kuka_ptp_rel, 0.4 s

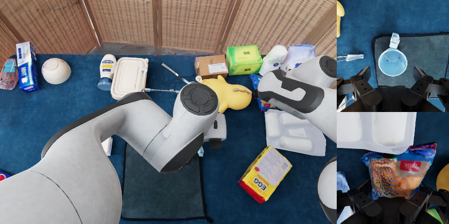R joints -20 42 9 -102 8 153 106, 681 -368 19, 19 12 -97, -16 98 9, 85. L joints -29 4 -6 -135 1 139 4, 415 -44 157, 1 1 -100, -100 -8 -1, 85. Camera 235 -4 841, 38 3 -93, 10 -99 1

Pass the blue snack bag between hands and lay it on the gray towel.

R: PTP_REL {A1 -0.69, A2 0.09, A3 0.58, A4 0.20, A5 0.66, A6 -0.37, A7 -0.64}
L: PTP_REL {A1 0.00, A2 -0.16, A3 0.02, A4 0.03, A5 -0.05, A6 -0.19, A7 0.05}
